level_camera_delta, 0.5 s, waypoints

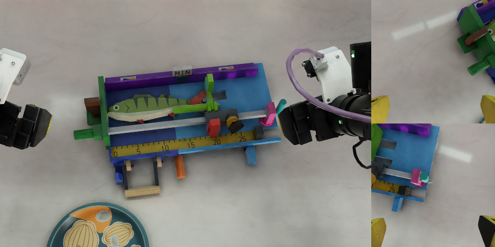R 239 680 328, -19 87 46, 93 0 37, 84. L -248 677 317, 17 86 48, 94 0 -33, 84. Camera 859, 4 91 41, 100 -4 0

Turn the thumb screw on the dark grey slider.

done
